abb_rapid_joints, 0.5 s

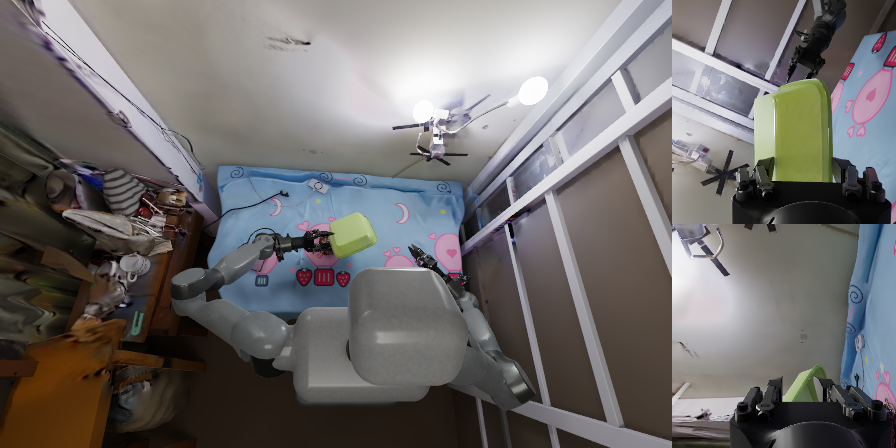R joints 90 -48 -155 79 107 -35 -55, 382 -254 188, 74 66 14, 5 15 -99, 37. L joints 13 -34 64 -80 32 -46 -27, 418 77 187, 16 -98 -15, -45 7 -89, 64. Camera 5 53 1412, 37 1 -93, 0 -100 0
T_ROB_R: MoveAbsJ [89.8,-47.8,-155.1,79.4,106.6,-35.3,-55.4], vmax, fine, tool0;
T_ROB_R: g_MoveTo 37.4;
T_ROB_L: MoveAbsJ [13.2,-34.1,63.8,-79.6,31.7,-46.1,-26.9], vmax, fine, tool0;
T_ROB_L: g_MoveTo 63.7;

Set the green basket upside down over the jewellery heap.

T_ROB_R: MoveAbsJ [89.9,-47.7,-155.3,79.3,106.8,-35.1,-55.5], vmax, fine, tool0;
T_ROB_R: g_MoveTo 38.1;
T_ROB_L: MoveAbsJ [0.5,-37.6,79.4,-63.2,64.0,-38.0,-47.5], vmax, fine, tool0;
T_ROB_L: g_MoveTo 23.4;
